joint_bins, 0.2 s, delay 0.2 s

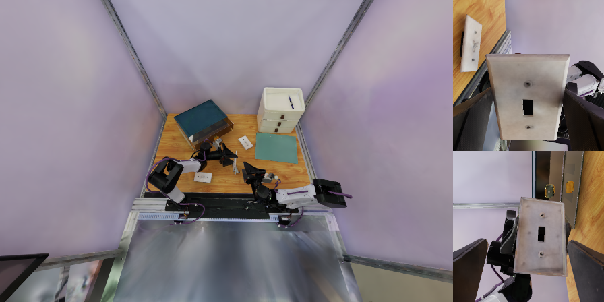R joints 84 62 10 51 74 91, 181 -74 195, 99 17 -1, -1 0 -100, 85. L joints -31 92 36 44 47 -82, 244 -14 171, 19 -97 -15, 6 -14 99, 69. Camera -158 25 954, 50 1 -86, 2 -100 0

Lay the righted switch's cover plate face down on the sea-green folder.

128 128 128 128 128 128 255 128 133 129 137 128 123 167
